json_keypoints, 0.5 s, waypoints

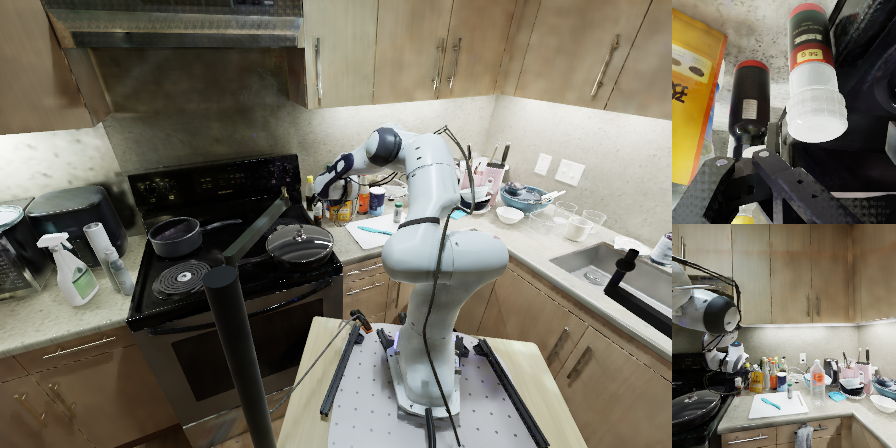R 728 402 166, 42 43 -80, -70 71 0, 70. Camera -523 156 811, 85 12 -52, 13 -99 0
{"arm": {"points": [677.3, 350.6, 261.3, 760.1, 369.8, 165.3, 696.5, 433.8, 165.7]}}

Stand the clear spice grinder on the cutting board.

{"arm": {"points": [698.6, 367.9, 227.0, 782.6, 387.9, 132.3, 719.2, 451.7, 132.3]}}
